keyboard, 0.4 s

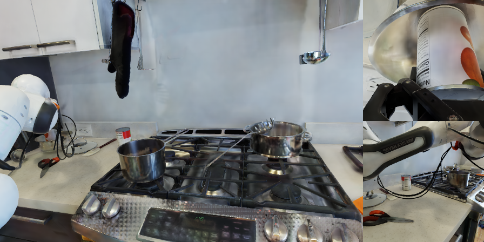R -747 334 1207, -13 80 58, -98 -1 -20, 76. Camera 428, -2 26 97, 100 8 0

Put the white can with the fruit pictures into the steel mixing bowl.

> f13 x40
